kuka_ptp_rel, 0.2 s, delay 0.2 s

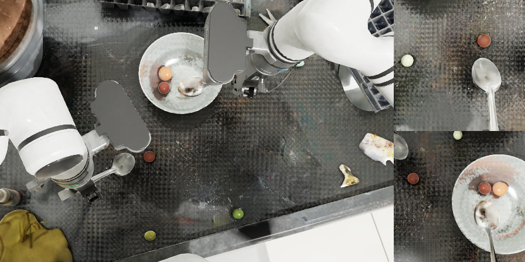R joints 38 95 -97 -91 -125 -98 144, 357 -170 120, 12 20 -97, 96 -27 6, 10. L joints -110 -83 12 -95 64 -41 -6, 254 107 99, -2 10 -99, -95 -30 -1, 13. Camera 144 -33 873, 19 -7 -98, -25 -97 2

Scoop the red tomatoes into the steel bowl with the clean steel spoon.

R: PTP_REL {A1 2.12, A2 0.39, A3 -0.58, A4 1.46, A5 -0.40, A6 -1.18, A7 1.20}
R: GRIP(0.0)
L: GRIP(0.0)
